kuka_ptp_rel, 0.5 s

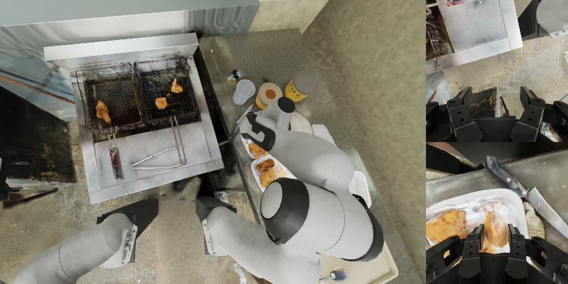R joints -43 9 21 -141 -8 150 -156, 450 -432 94, 1 -2 -100, 100 7 1, 33. L joints 26 -49 10 -154 8 106 78, 236 428 326, 0 -1 -100, -100 4 0, 66. Camera 186 -65 965, 22 -16 -96, -5 -99 15

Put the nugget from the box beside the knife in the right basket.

R: PTP_REL {A1 0.06, A2 0.16, A3 -0.04, A4 0.35, A5 -0.28, A6 -0.51, A7 -0.08}
R: GRIP(32.9)
